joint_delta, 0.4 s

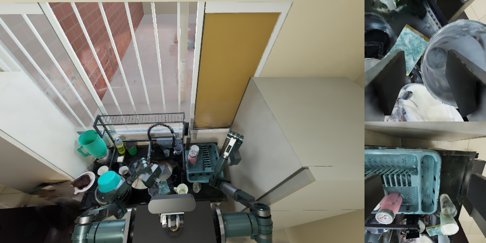R joints -52 106 112 -108 144 -134 -127, 430 -416 484, 0 2 -100, -100 -1 0, 80. L joints -107 -90 138 -111 -37 117 58, 326 142 333, -24 -23 -94, -82 56 7, 36. Camera -73 -21 1544, 65 -4 -76, -6 -100 1

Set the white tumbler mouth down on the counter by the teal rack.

L514508507517515471516499
